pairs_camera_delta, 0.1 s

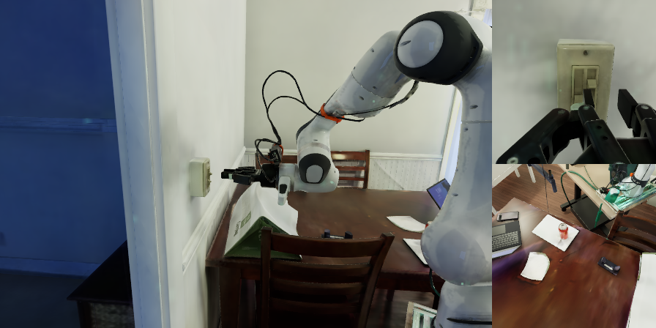R -65 31 879, -99 -6 13, 14 -24 96, 32. Camera 611, 2 -97 -23

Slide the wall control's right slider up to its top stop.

position x=+26 y=+19 z=-4 rotation rx=-0.9 ry=+0.5 rz=-0.5 grip=+41
